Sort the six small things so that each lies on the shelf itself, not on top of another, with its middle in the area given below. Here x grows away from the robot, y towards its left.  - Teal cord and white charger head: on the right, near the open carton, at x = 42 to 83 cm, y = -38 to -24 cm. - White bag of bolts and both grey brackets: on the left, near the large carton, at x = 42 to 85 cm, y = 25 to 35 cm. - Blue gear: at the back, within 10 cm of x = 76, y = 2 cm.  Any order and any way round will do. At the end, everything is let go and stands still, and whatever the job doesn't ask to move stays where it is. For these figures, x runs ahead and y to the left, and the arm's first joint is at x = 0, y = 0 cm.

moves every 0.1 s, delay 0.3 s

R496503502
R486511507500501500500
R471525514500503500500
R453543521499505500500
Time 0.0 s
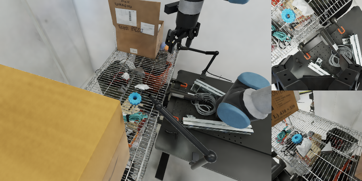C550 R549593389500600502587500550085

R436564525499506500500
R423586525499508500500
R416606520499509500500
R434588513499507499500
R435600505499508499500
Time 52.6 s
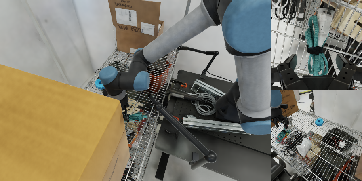C550 R491673359520598500502500600073

R502523499
R502520499
R503522499
R503523499
R503520498
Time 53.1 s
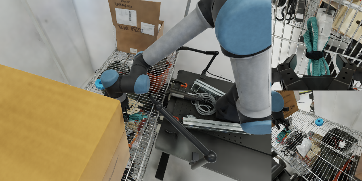C550 R491678359520598499504500600073

R503522498
R503523498
R502520498
R502516498500500499460
R502511498500500499460
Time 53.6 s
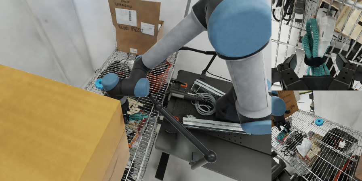C550 R491682360520598499504500600073

R503508498500500499460
R503506498500500499460
R503505498500500499460
R503505498500500499460
R503504498500500499466
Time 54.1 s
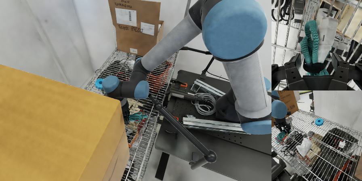C550 R491686360520598499504500600050

R503504498500500499467
R503504498499500499467
R502504498
R503504498
R503504498
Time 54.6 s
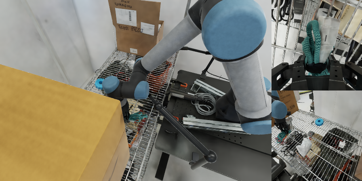C550 R491686360520598500504500600033

R503503498
R502496498
R502489498
R503478498
R502468498
R501459499
R499453500
R499462500
R498472500
R498482500
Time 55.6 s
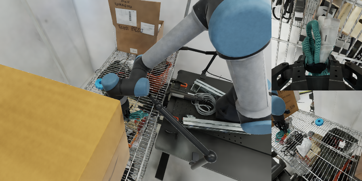C550 R492680359521598499504500600033

R498489500
R498492500
R498494500
R498495500
R498497500
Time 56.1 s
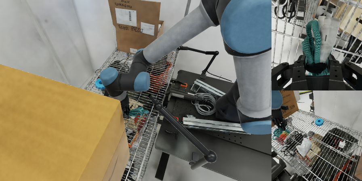C550 R492674359521598499504500600033

R499498501
hold
hold
hold
hold
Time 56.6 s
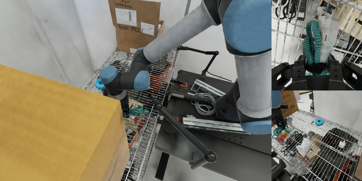C550 R491672359521598499504500600033

R499501502
R496501506500498500490
R490502513500495501490
R484502523500492501490
R478503533499488502490
R472503544499485502490
R467504555499482503490
R464504566499479503490
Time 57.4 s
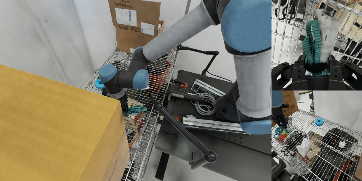C550 R489671362520598499501501600033

R461505575499476503490
R460505585499474503490
R461506593499472503490
R463506600500470503490
R466507607500469502490
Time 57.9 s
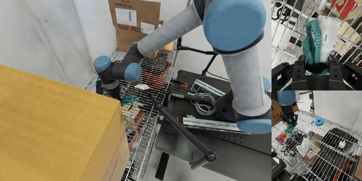C550 R478671378516599501481502598032

R470507612501468502490
R474507616502468501490
R480508619502468501490
R485508620503468500490
R491508620503468499490
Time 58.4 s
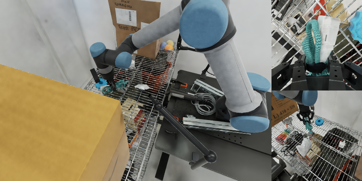C550 R466672408511599505452501588032

R496508618503469498490
R501508614503470498490
R506509609503471497490
R510509602503473497490
R513509595503475496490
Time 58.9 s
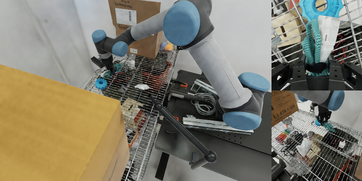C550 R460673443508599511426498567032

R515509585503478496490
R515508575503481496490
R515508563502484496490
R513507550502487497490
R510507536501491497490
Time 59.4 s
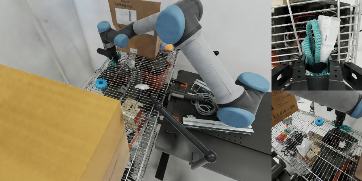C550 R462674473506598517410498545032

R507507522501494498490
R505506512500497499490
R503506506
R502506503
R501506501
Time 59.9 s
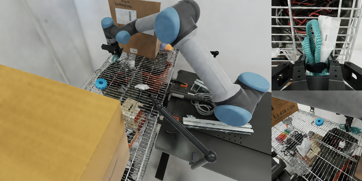C550 R464674488506598520406499533032

R501506500
R501506500
R500504499
R500503500
hold
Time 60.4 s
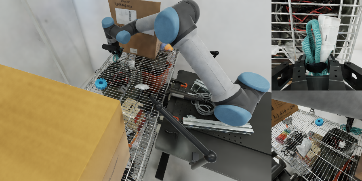C550 R465675489506598519405500532032

hold
hold
hold
hold
R500505500
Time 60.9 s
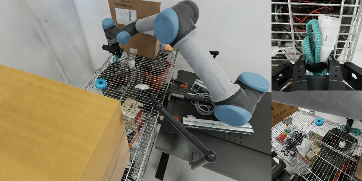C550 R465676489507598519405500532032

R500511499
R500516499
R500521499
R501524499
R501526499
R501521498500500499540
R501515498500500499540
R501510498500500499540
